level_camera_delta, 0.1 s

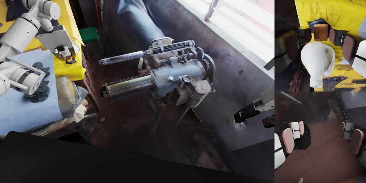R 503 553 215, 0 100 0, 98 0 -22, 101. L -524 673 767, -12 95 28, -93 -1 -38, 56. Base. Head 10 56. Camera 722, 0 83 56, 100 0 0

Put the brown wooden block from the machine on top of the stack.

R500500500500500500500 L502478497500500500501 E500500
